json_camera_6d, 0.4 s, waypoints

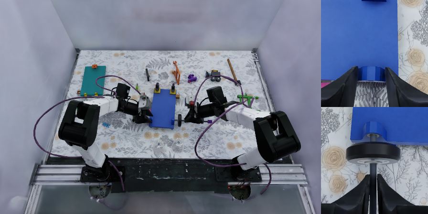R 125 61 972, -86 22 46, 6 -86 51, 8. L -48 54 989, 91 27 32, -8 85 -51, 31. Camera 937, -1 -50 -86
{"right": {"position": [0.125, 0.061, 0.972], "rotation": [-0.510, -0.467, -0.722, 0.055, -0.856, 0.515], "gripper": 0.008}, "left": {"position": [-0.048, 0.054, 0.989], "rotation": [0.414, -0.441, -0.796, -0.077, 0.855, -0.513], "gripper": 0.031}}

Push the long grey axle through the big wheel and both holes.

{"right": {"position": [0.123, 0.060, 0.974], "rotation": [-0.509, -0.466, -0.724, 0.056, -0.857, 0.512], "gripper": 0.000}, "left": {"position": [-0.048, 0.054, 0.989], "rotation": [0.414, -0.441, -0.796, -0.077, 0.855, -0.513], "gripper": 0.000}}
